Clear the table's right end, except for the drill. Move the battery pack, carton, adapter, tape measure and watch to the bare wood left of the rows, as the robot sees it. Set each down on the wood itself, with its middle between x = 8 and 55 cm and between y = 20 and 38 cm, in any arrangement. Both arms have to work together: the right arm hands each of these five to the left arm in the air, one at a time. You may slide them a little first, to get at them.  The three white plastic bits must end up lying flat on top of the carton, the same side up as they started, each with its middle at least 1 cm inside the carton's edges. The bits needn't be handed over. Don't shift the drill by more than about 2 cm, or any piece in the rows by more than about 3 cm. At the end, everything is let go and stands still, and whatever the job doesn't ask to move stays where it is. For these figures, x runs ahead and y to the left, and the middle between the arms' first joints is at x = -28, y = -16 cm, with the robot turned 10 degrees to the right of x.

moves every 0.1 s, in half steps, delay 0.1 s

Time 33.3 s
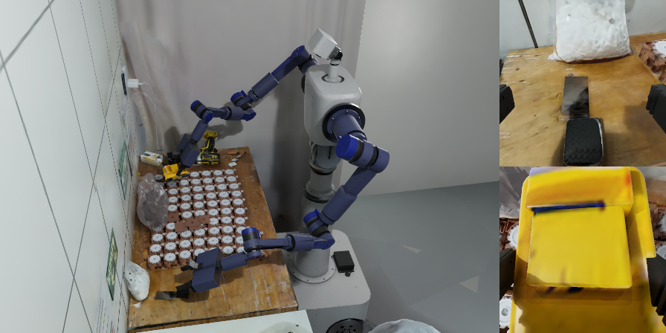C535 R422788653450584478459500591065e496757741 L438807516411545505506501600081e570800562

R673470412525416497490e484458482
R649480442522430498490e485464486
R614490466518446498490e489470489
R568494483510468499490e495482493
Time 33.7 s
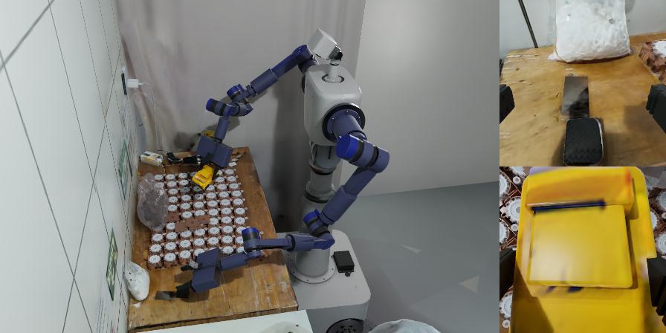C535 R456782636469590469415489552065e492749738 L438807516411545505506501600081e570800562

R525498497504490500490e498494500
R504498500
hold
hold
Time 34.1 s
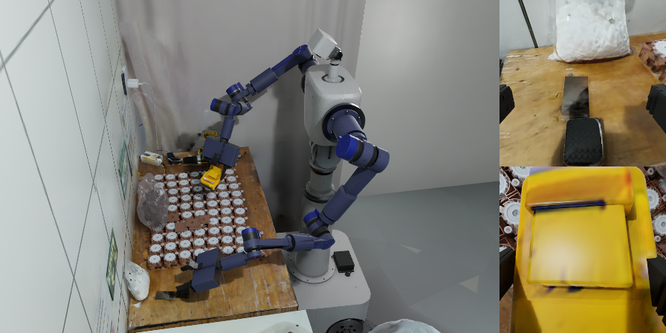C535 R461781635472591469411487544065e492747737 L438807516411545505506501600081e569800562

hold
L490498521500508500500e492498499
L463490580498528498500e470492495
L439478656496552498500e443482492
L436460718492574499500e420470491
L453442758488594501500e401456489
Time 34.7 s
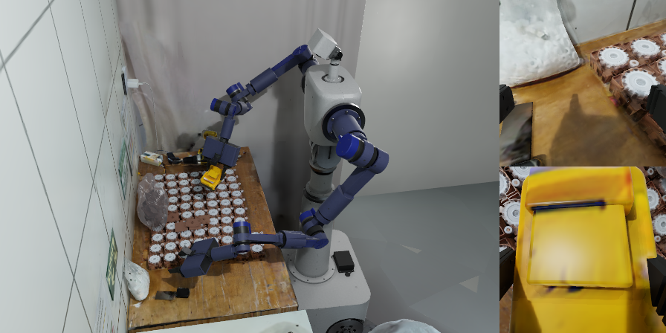C535 R461781635472591469411487544065e492747737 L429805540417547529534503594081e561797561

L489430768483606504500e391444486
L531422747479612510500e389434488
L567422713478616514500e391424488
L589426661482608514500e401418489
